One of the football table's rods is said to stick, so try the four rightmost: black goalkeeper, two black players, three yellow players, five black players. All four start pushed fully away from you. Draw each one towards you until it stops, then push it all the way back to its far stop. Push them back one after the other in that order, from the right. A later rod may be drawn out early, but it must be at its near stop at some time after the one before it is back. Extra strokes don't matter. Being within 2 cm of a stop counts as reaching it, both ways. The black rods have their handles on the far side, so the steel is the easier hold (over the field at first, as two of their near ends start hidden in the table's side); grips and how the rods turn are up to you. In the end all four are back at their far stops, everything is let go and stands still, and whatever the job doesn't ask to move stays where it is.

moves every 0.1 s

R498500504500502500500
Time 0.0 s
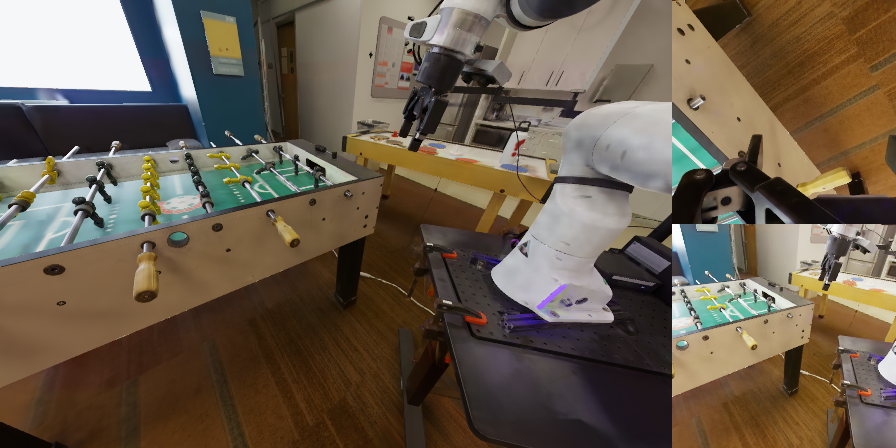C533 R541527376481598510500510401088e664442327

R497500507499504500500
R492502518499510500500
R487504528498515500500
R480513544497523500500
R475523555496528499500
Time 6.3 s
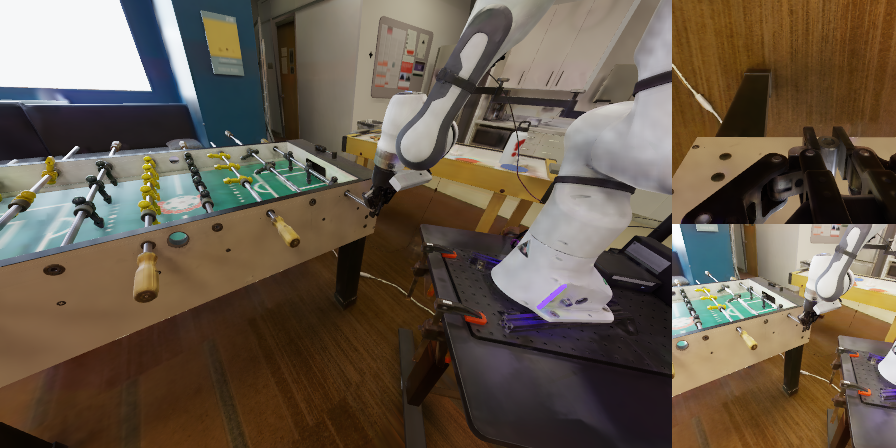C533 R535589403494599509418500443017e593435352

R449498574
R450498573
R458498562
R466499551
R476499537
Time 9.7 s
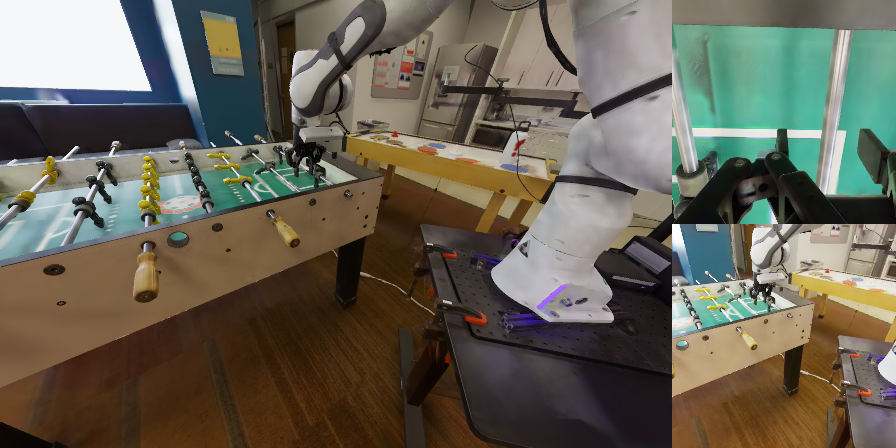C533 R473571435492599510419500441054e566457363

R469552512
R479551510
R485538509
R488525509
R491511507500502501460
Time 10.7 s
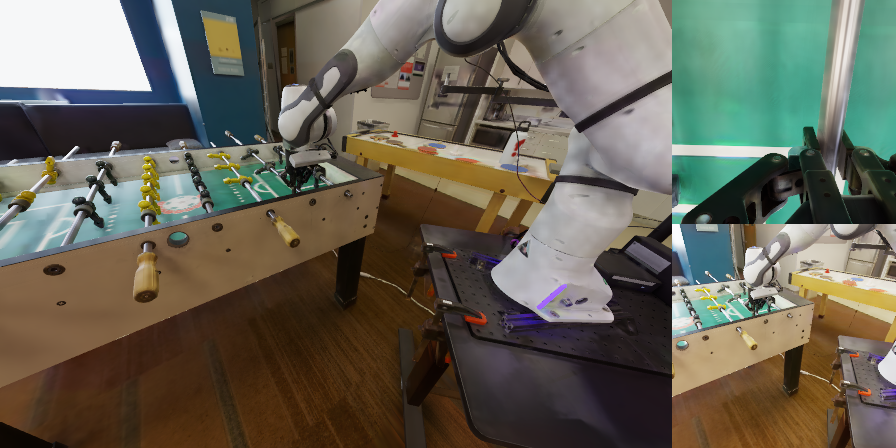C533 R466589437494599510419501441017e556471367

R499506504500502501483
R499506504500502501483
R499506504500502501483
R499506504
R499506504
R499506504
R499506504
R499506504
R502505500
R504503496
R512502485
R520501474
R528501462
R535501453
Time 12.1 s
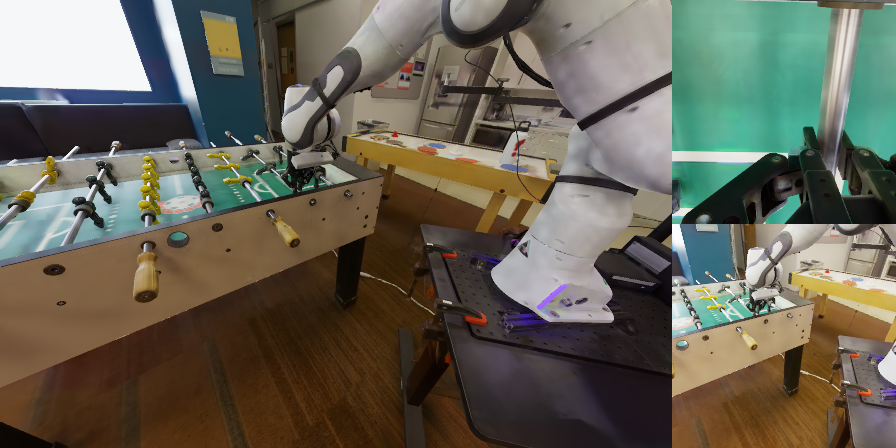C533 R468589434492599511419500441017e558468366

R534501455499502498490
R530501460499502498490
R523501470499502498490
R517500478
R512499486500502498527
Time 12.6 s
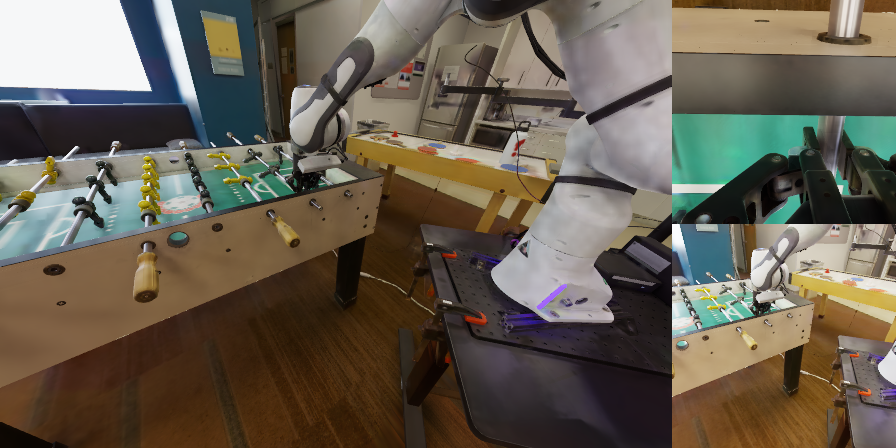C533 R474589426492599510419499442017e561461362

R508498491500502499527
R506489495500502499527
R503478498500501499518
R504459497500501499509
R507444494
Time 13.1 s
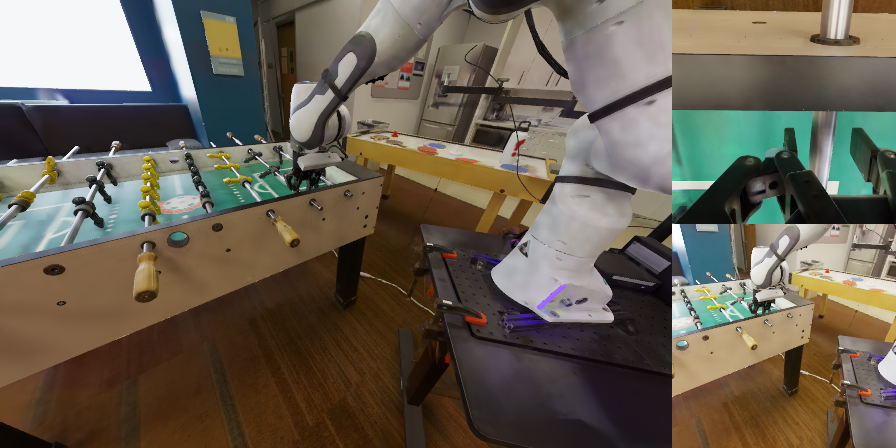C533 R474585425492599509419499442044e562459361

R516439484499501497510
R524440475499501496510
R537455460498501495508
R547469448498501495500
R552490444497501495500
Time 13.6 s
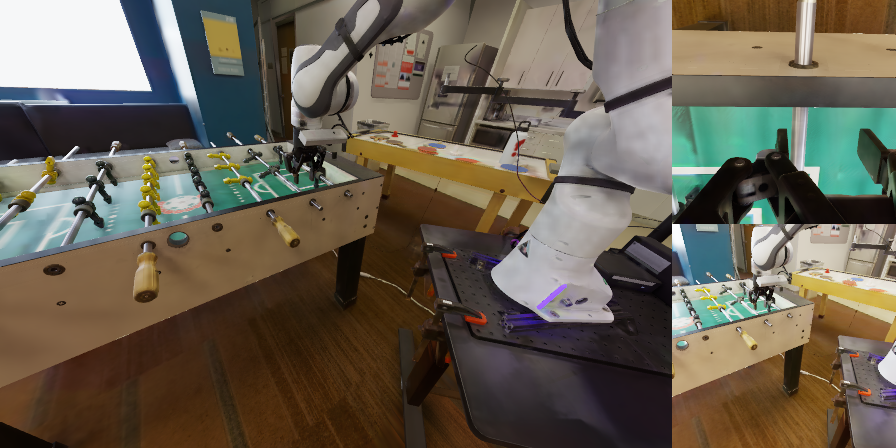C533 R478569415493600506419498442054e571449355

R552505445498502495500
R544524458499502496500
R535537470500501497500
R522544486
R511546497
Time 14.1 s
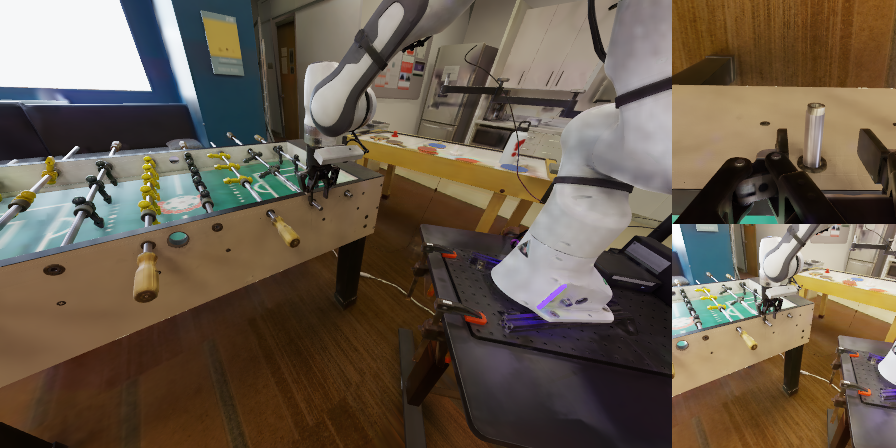C533 R490579402498600503419500442054e574445352

R502537503
R498528505
R496516504500502501460
R495506503500502502460
R495500502500501502460
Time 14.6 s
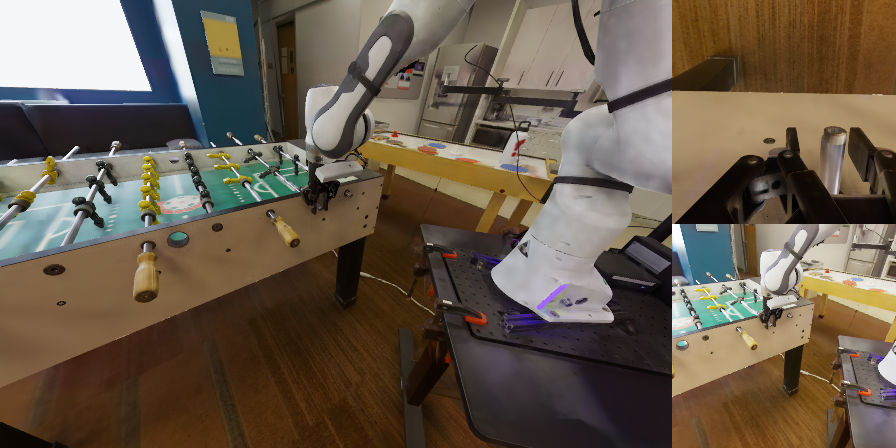C533 R491589403499600504419501442036e570449353

R496499501500501501460
R497499500499501501469
R499499499499501501479
R507499492499501501483
R513499483500501501483
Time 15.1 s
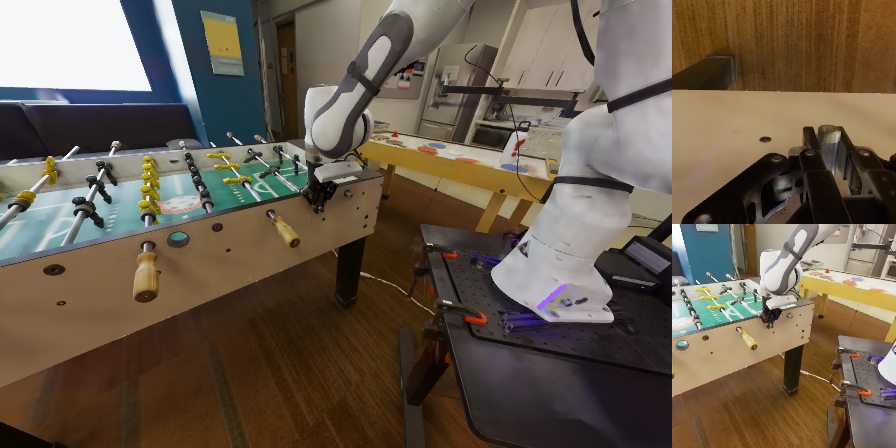C533 R490589403498600504419501442017e570448353

R525499466500501501483
R537499449
R551499429
R561499415
R567499407
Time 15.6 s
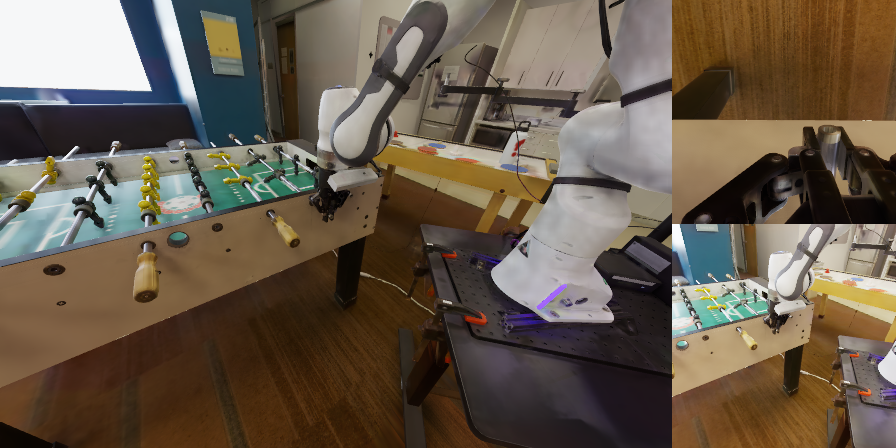C533 R501589388496600504418499442017e577442348

R570499403
R568498405
R566498408
R558498419
R551498429
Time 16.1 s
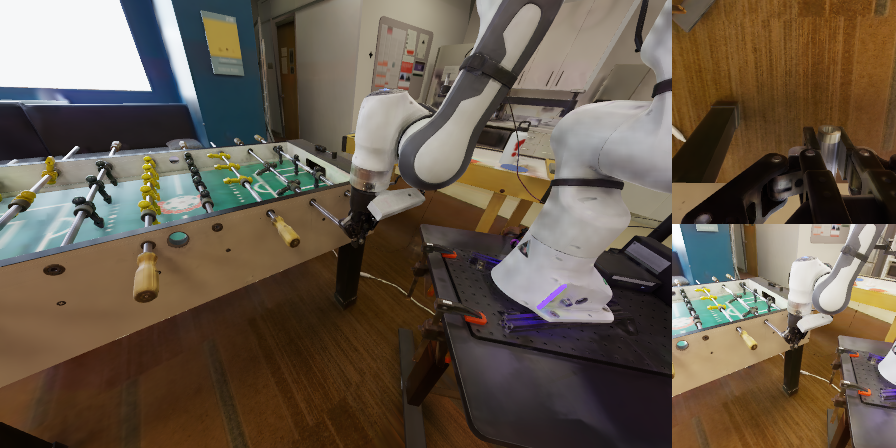C533 R521589359498600505418501443017e591434340

R540498444
R532498455
R524498467
R519498474
R516498478
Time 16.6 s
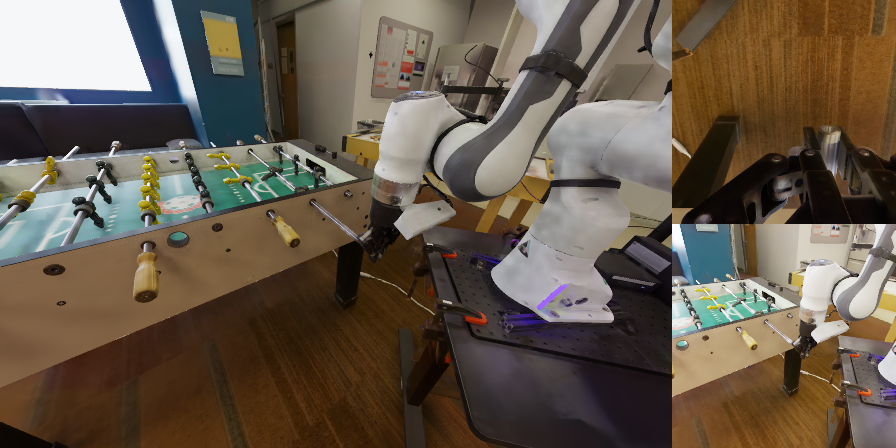C533 R530589346498600504418501443017e598432338

R515498480
R515498480
R515498480
R512498483
R511498486
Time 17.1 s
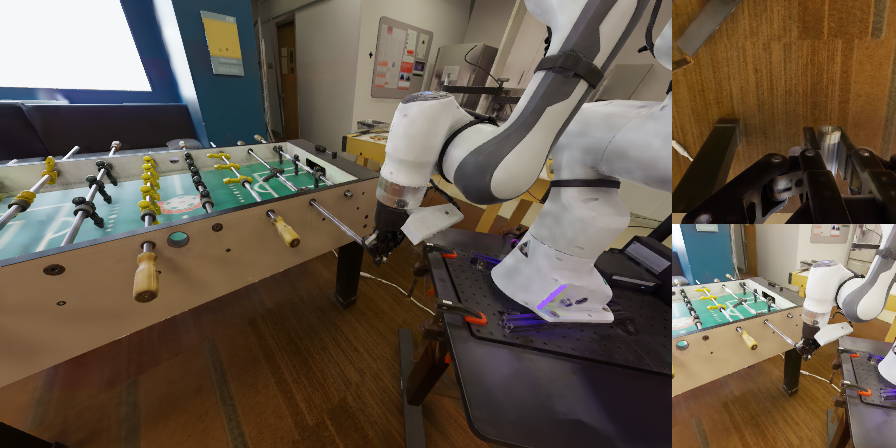C533 R531588344498600505418501443017e600431337

R511498486
R511498486
R511498486
R511498486
R511498486
R511498486
R511498485499500500516
R512498484499500500516
R516496479499500500516
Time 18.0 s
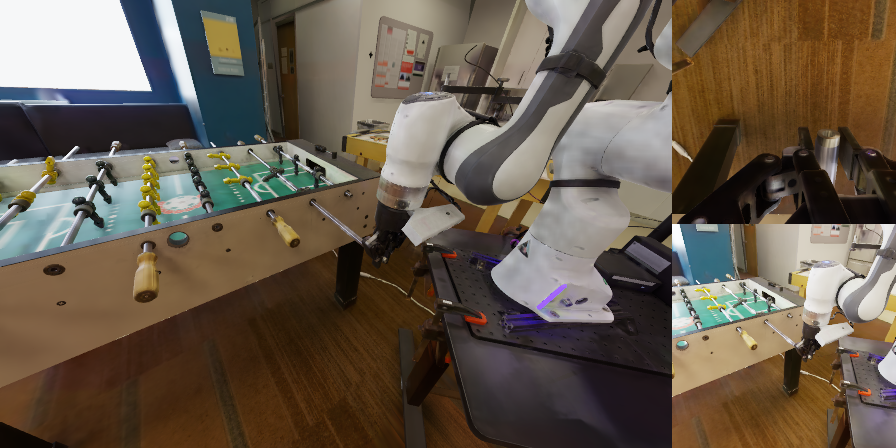C533 R532589343498600504418501443029e600431337

R518494475500500500509
R520492474
R523491473
R521492479500500501467
R518492484500500500467
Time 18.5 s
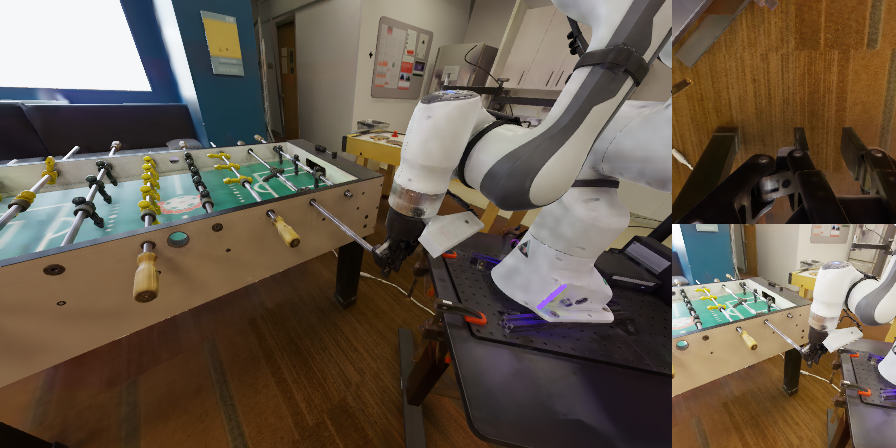C533 R536588335497600504418500443025e604430336

R512494493500500500469
R508495499501500500480
R503497507501500499490
R498497514
R491498523
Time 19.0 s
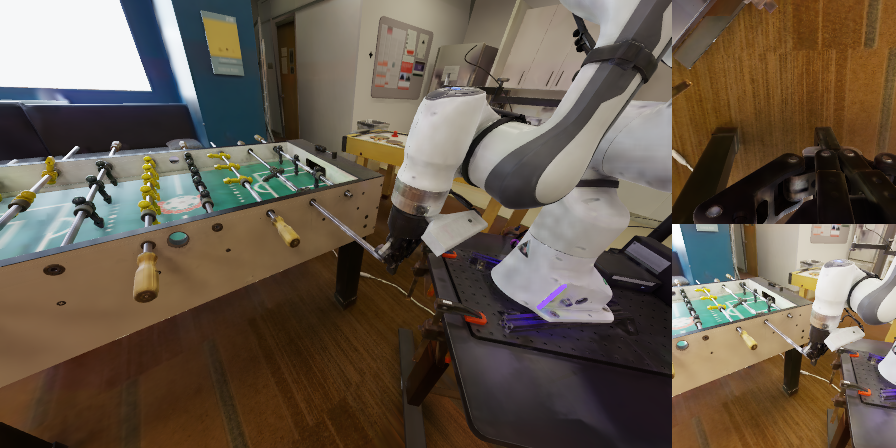C533 R536586335496600503417499444000e605430337

R485498531
R480500539502498499500
R476502544502498499500
R468503555503499499500
R462504563503499499500
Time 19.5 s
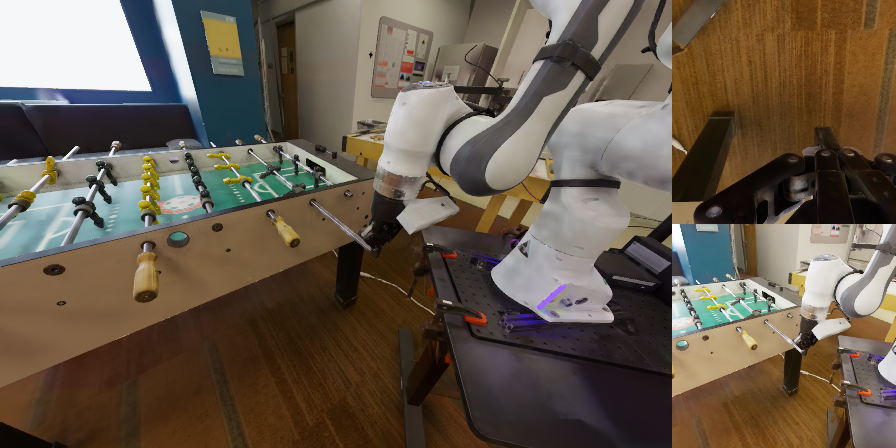C533 R527585349494600505418498443000e601431339

R456504570504499499500
R453505573504499499500
R452506574504499499500
R452506574504499499500
R451506574504499499500
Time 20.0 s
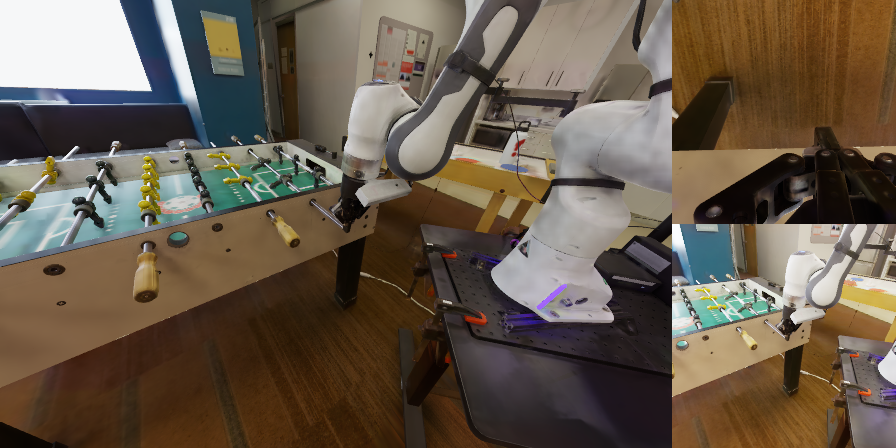C533 R510585374491599509417498444000e588436342

R451506573503499499500
R452507570503498499500
R453507567503498499500
R459507558502498499500
R463507549
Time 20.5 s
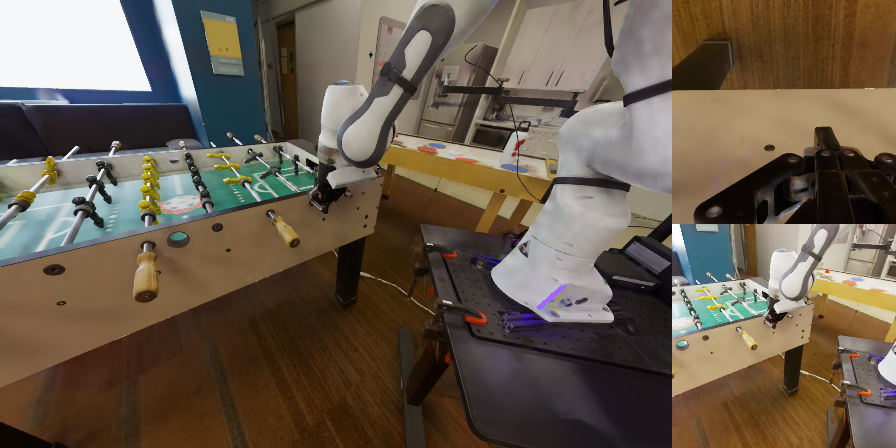C533 R494585398489599513417499444000e576443349

R471506537501499499500
R477505528
R483504519
R488503513
R490502509
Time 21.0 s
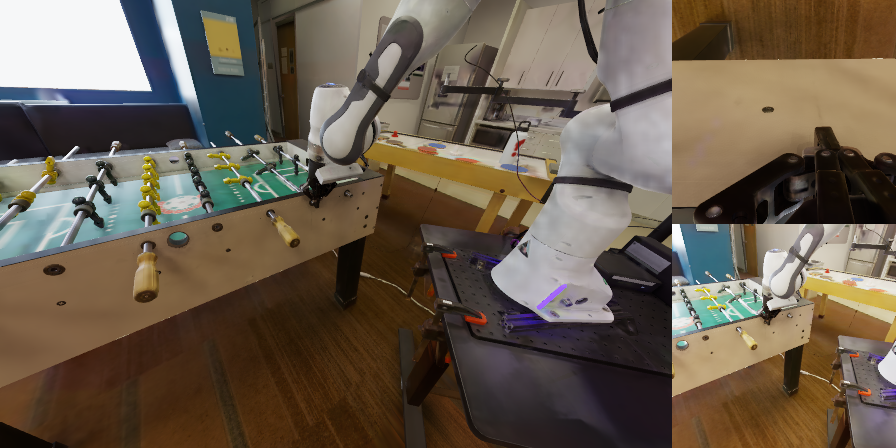C533 R487586408489598515417499444000e570448352

R492501508
R492501508
R493501508
R494500506
R496500504
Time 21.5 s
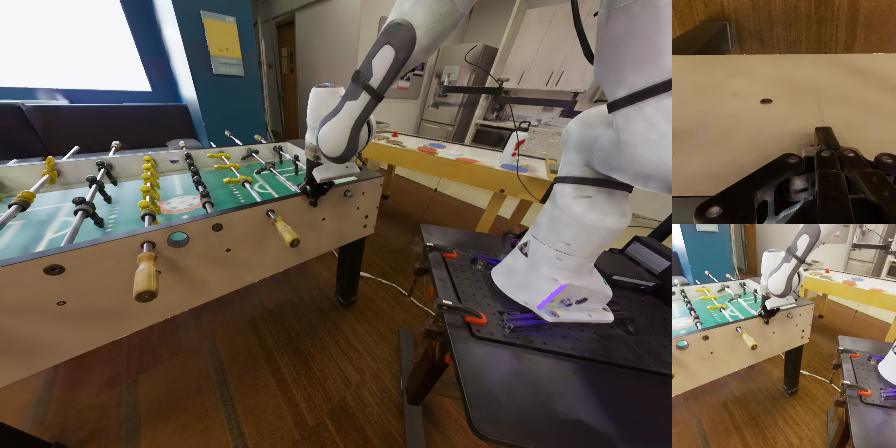C533 R486587410490598514417500444000e569449353

R496500505
R496500505
R496500505
R496500505
R496500505
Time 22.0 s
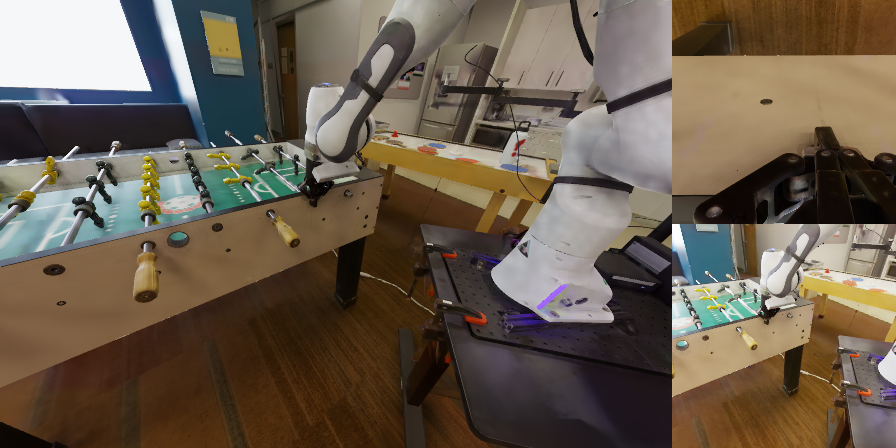C533 R486587410490599514418500443000e569449353

R496500505
R496500505
R499500501
R501500497
R505499488
R508497479
R505488468500499499500
R501478459
R493463446498500498540
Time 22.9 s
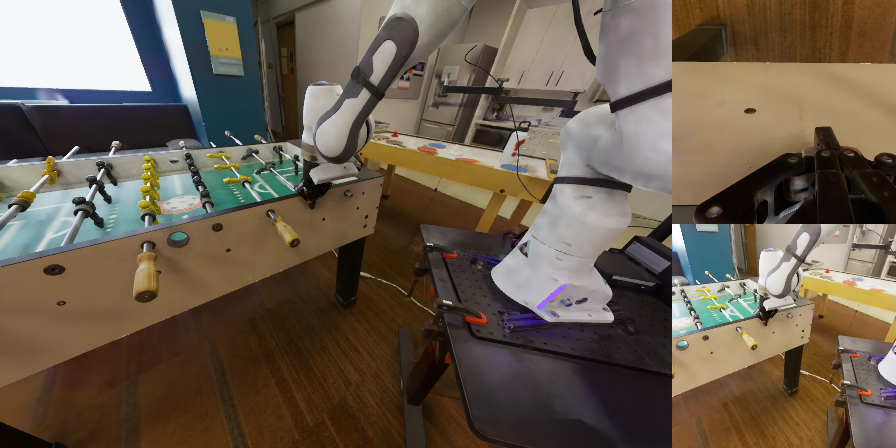C533 R483585403490599513418499442001e570448351

R491452437497501497540
R487454428497501496540
R484460424497501495540
R485478429497501495540
R486493437498501494540
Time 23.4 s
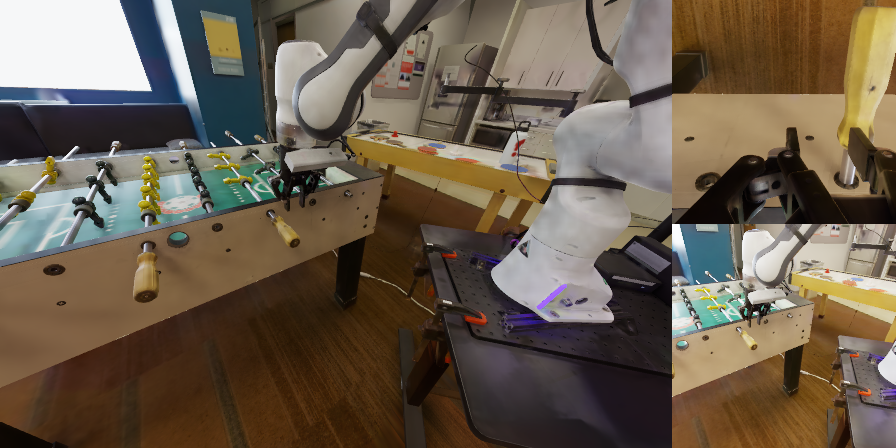C533 R474572376492599507419497442046e574443342

R491514454499501495533
R493528467499501495524
R497541482500502496514
R498547491501502497500
R498540496
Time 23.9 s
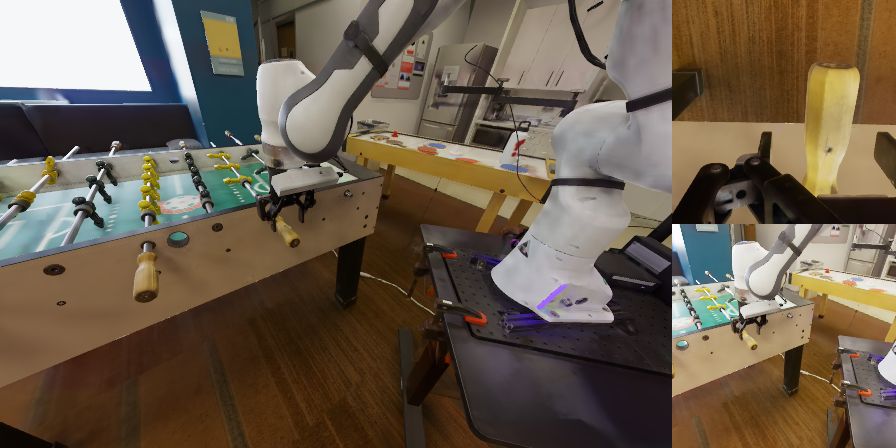C533 R472582365496600505419500441075e568447340

R497531497
R497517497500502500460
R497507496500502501460
R498501496500502501460
R499500496500501501460
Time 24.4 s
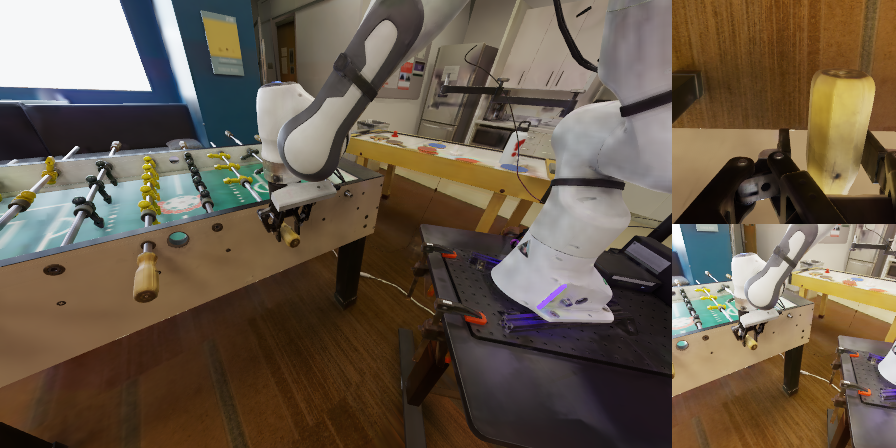C533 R472588365497600505419500442047e564451340

R500503496500501501460
R501507497500501500460
R503508499501501500464
R503508499501501500464
R503508499501501500464
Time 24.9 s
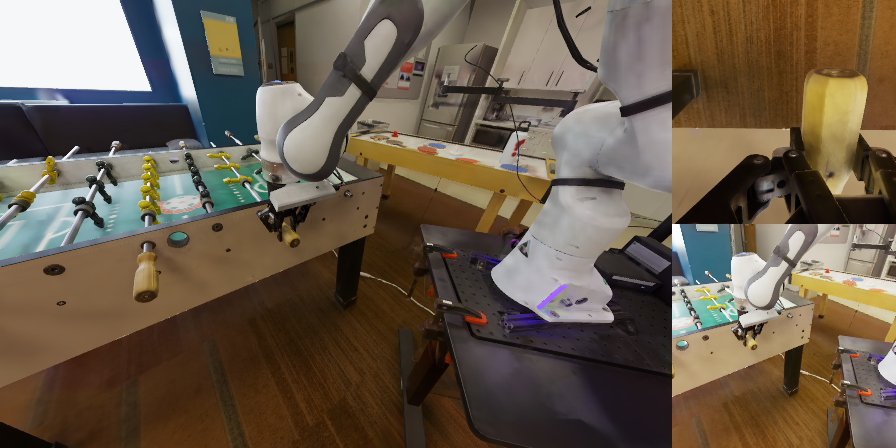C533 R471588365496600505419500442036e564451340

R503508499
R503508499
R503508499
R503508499
R503508499
R506506495
R509503490
R518501478
R527499466
R540499446
R551499432
R559499420
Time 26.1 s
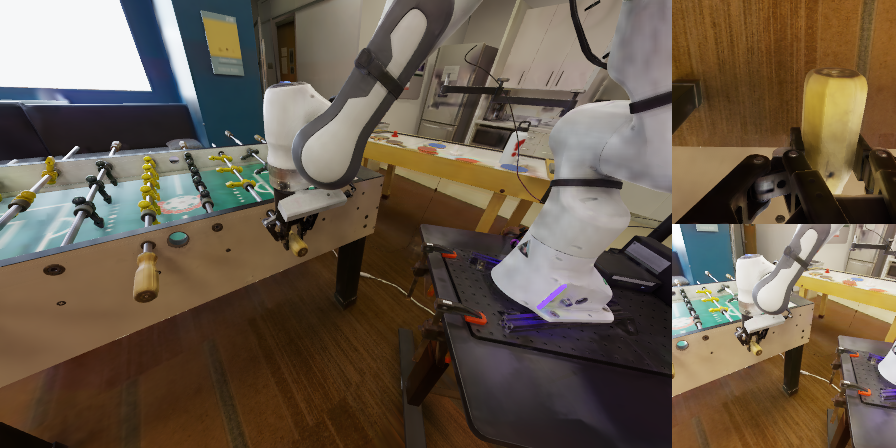C533 R479588354496600505419500442036e569447336

R563499414
R560498417
R556498424
R546498437
R539498448
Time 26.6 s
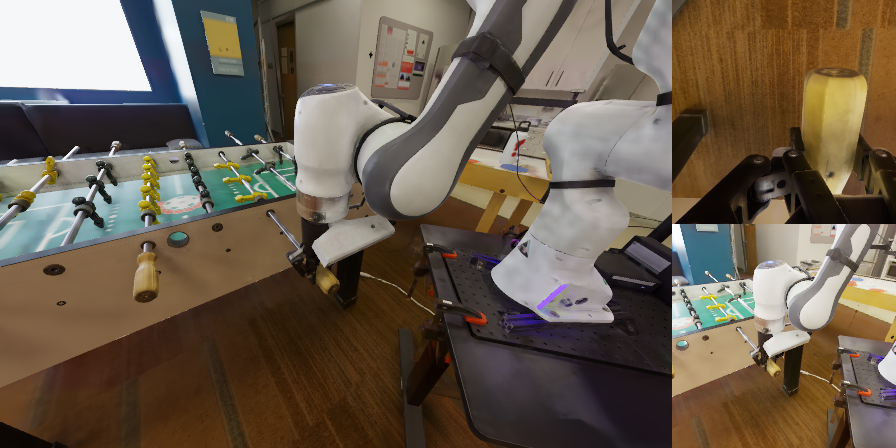C533 R497588328498600505419501442036e579440328

R529498461
R522498471
R517498479
R514498482
R513498484
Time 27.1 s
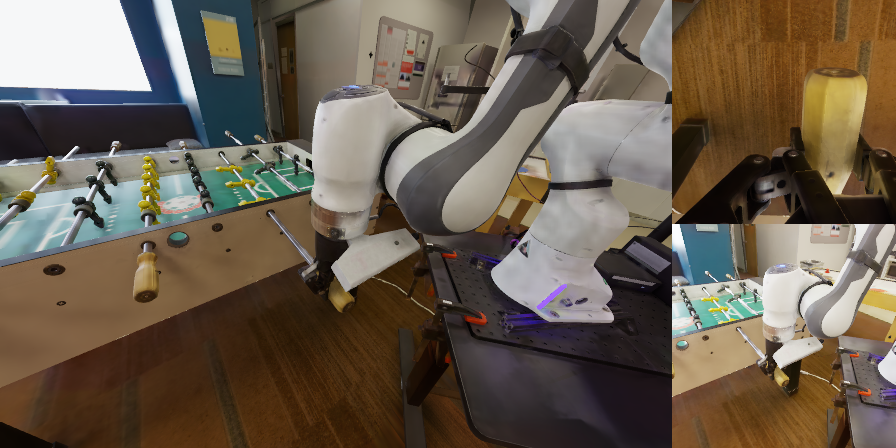C533 R503588319498600505419501442036e583438326

R513498483
R512498486
R511498487
R511498487
R511498487
R511498487
R511498487
R511498487
R511498487
R508498491
R505498495
R497498507
R488498519
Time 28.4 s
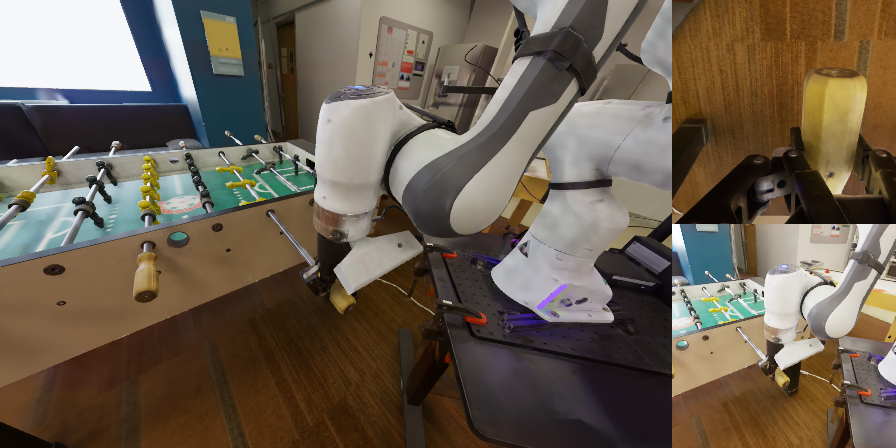C533 R503588319497600506419501442036e582438326

R475498538
R462498557
R452498571
R447498578
R447498578
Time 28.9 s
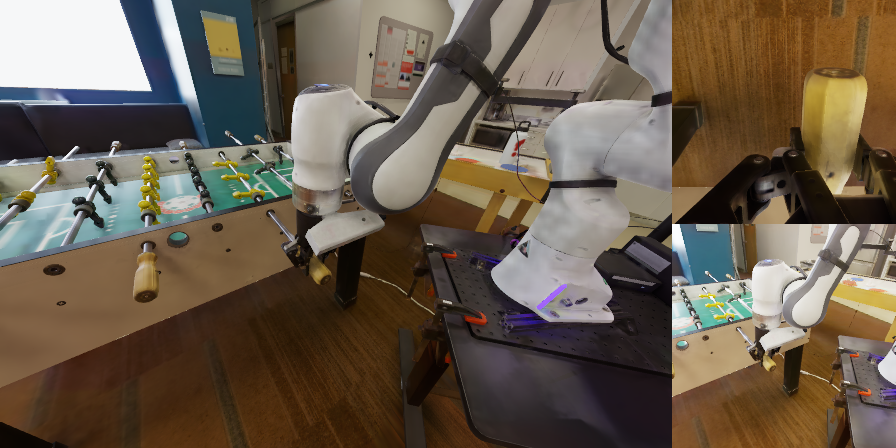C533 R489588338495600505418499442036e576442331

R449499575
R456499565
R463499557
R471499544
R478499535
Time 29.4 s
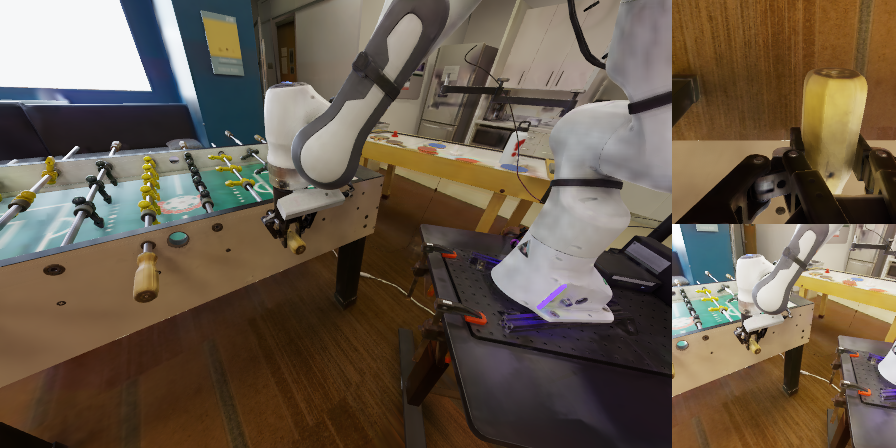C533 R474588360494600506418499442036e567448338

R484499526
R489499520
R492499516
R493499514
R495499510
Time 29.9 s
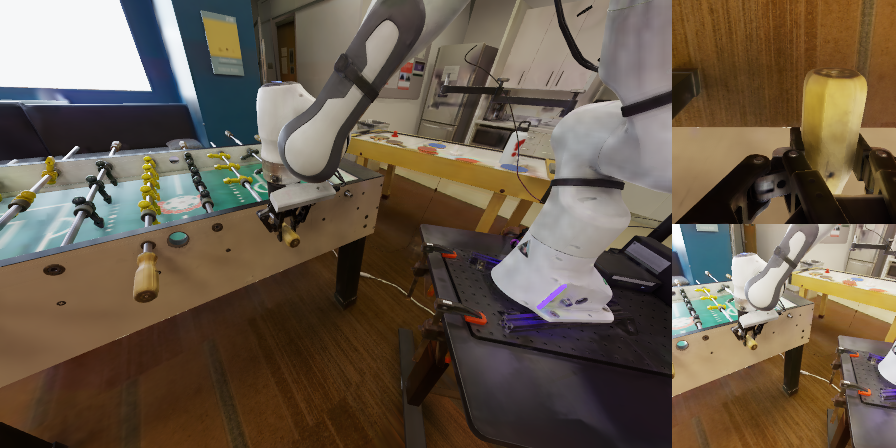C533 R471588365496600506418500442036e564451340

R495499510
R495499510
R495499510
R495499510
R495499510
R495499510
R495499510
R497499508500500500530
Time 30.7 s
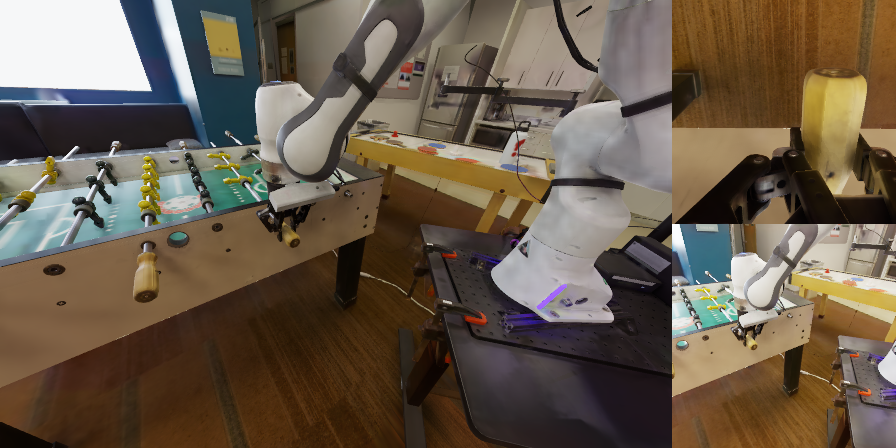C533 R471588365496600506418500442036e564451340

R499498505500500500530
R500491503500500500530
R503485499500500499523
R498470500500500501513
R493455503499500502500
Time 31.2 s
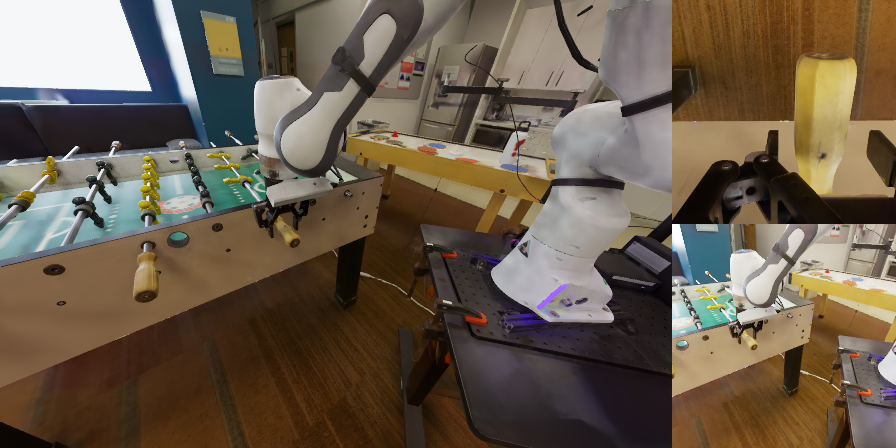C533 R468585366494600506418498443066e565450340

R481443509499501505500
R471437515499501507500
R457447523498501511500
R447459528498501513500
R437478532498501515489
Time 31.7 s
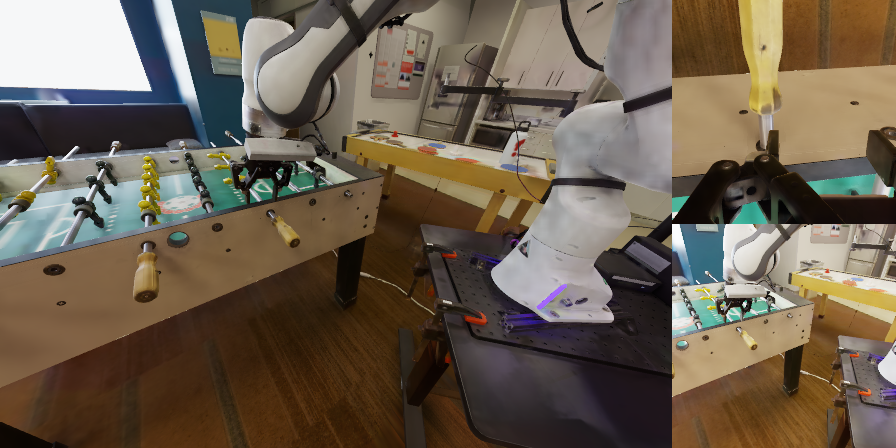C533 R452564373479598505418485446065e567449342

R428493534498501517489
R421504534498500518491
R418510534498500519500
R423512531499500518500
R428511528499501516500
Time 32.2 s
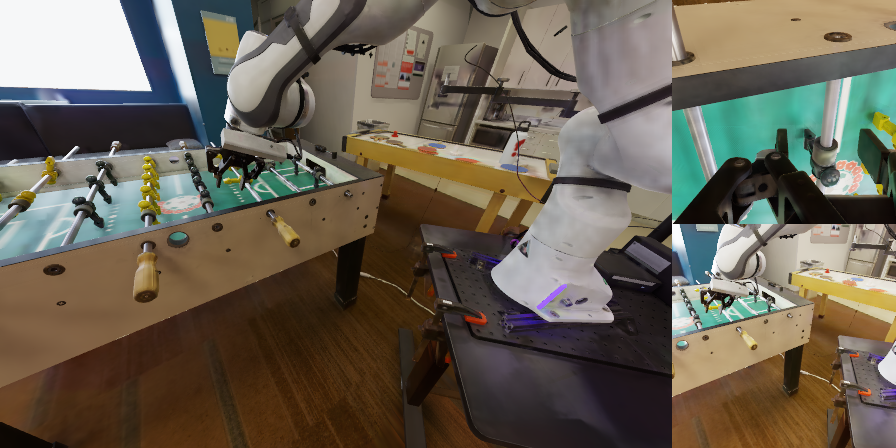C533 R427563386457590503422465448055e557461350

R439518519500500513500
R447525512500500510500
R457539506500499507500
R463550502500498505500
R466553504501498503500
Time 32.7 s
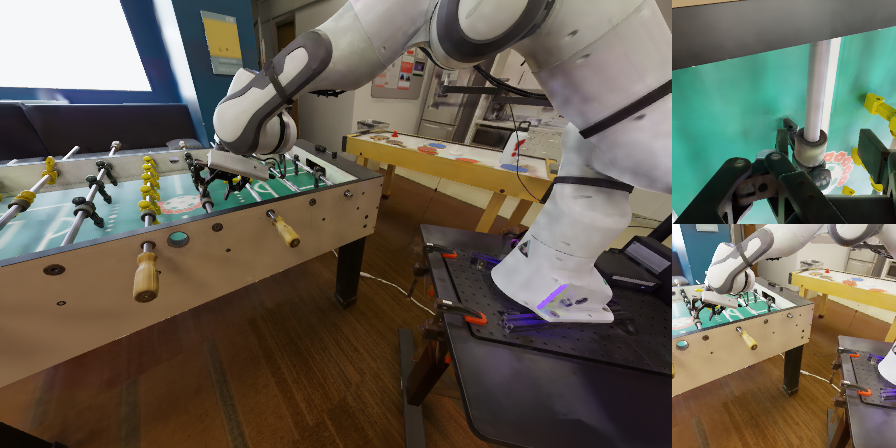C533 R412575391450586503425458450055e548478355

R467551506501498503500
R471538507501499503500
R475526507501499502500
R482513504501498502460
R487504501501498501460
